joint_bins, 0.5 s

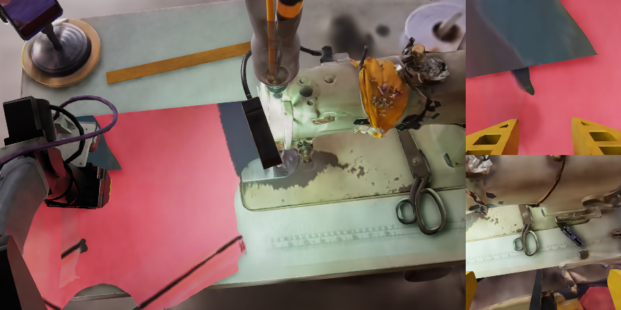R joints -13 77 97 -83 -5 -10, 274 -277 298, 45 -1 -89, -2 -100 -1, 93. L joints 16 93 53 -37 5 19, 306 304 36, 25 -2 -97, -6 -100 1, 33. Camera 5 4 863, 40 7 -91, 3 -100 -7

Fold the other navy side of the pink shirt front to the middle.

128 128 128 128 128 128 255 128 121 144 105 128 128 92
